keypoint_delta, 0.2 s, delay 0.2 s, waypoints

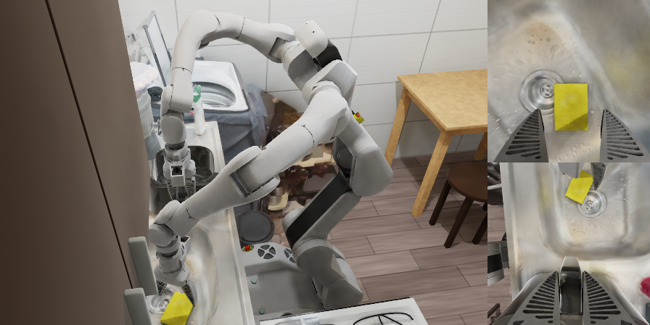R -207 994 1009, 1 100 0, -99 1 -11, 42. L -211 1163 741, 0 100 0, 94 0 -33, 108. Base. Head 0 41. Camera 1102, 0 63 77, 100 0 0

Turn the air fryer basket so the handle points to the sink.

R499499500459501495540500504 L499500499505500502496499503 B499499500 E500498
